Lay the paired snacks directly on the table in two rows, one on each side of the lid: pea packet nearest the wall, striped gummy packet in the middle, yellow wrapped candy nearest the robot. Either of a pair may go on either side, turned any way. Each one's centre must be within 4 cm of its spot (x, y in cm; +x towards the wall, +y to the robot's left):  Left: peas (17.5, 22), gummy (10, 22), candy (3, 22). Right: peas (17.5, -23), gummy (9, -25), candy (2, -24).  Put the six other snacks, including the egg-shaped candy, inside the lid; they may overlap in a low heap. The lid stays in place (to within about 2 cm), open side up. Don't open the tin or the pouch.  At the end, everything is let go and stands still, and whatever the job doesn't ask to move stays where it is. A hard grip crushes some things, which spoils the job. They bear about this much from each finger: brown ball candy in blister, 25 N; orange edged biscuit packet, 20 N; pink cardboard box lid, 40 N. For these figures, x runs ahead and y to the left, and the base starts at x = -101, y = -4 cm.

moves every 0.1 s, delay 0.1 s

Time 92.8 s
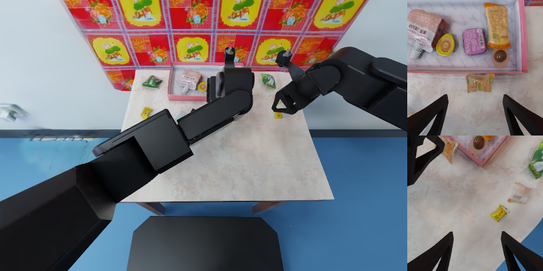C560 R557600336479594527578500563061e626545272 L519608352499584554600501500070e457581292

L503499500
hold
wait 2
L500508503
L500516506
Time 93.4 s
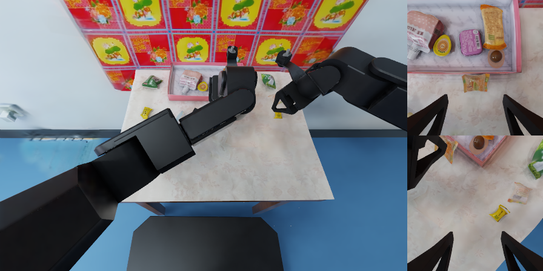C560 R557600336479594527578500563061e626545272 L520607353500583555600500499070e459581291

L499531506498498500500
L498541505497498501500
L497544500496498501500e505508492
L496538498496499501500e503506495
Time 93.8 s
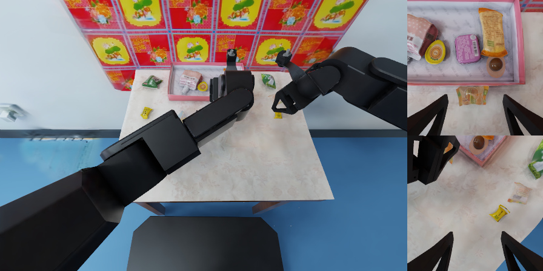C560 R557600336479594527578500563061e626545272 L521618357501583555600498500070e461583290

L494526500499500503500
L496524498
L498519495497499501500
L499513494497499500500
